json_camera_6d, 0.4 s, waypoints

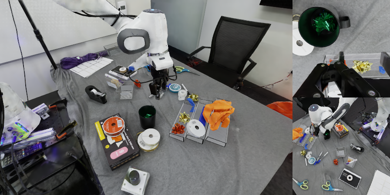R 70 -18 689, 14 77 62, 51 -60 62, 64. Camera 617, -5 -74 -67
{"arm": {"position": [0.070, -0.018, 0.689], "rotation": [-0.850, -0.232, 0.473, 0.509, -0.596, 0.622], "gripper": 0.064}}

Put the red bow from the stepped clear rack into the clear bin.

{"arm": {"position": [0.137, 0.062, 0.629], "rotation": [-0.874, -0.183, 0.449, 0.459, -0.610, 0.645], "gripper": 0.064}}
